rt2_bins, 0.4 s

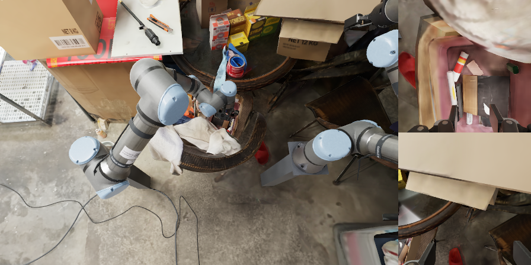R 371 -544 755, 46 -1 -89, -1 -100 1, 87. L 301 -126 183, 0 -6 -100, 38 93 -5, 41. Camera -247 24 1377, 35 1 -94, -2 -100 -2

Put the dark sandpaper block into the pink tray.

0 128 128 128 128 128 128 2 127 129 146 129 127 128 137
